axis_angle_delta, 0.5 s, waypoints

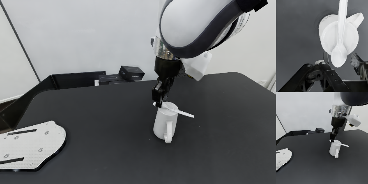R 596 272 150, 0 0 -100, -70 71 0, 45. Camera 271 448 463, 76 -21 -61, -25 -97 2

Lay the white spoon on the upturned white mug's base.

position: -0.1 0.2 9.6; rotation: 0.53 -0.64 0.56 0.3; gripper: 6.6
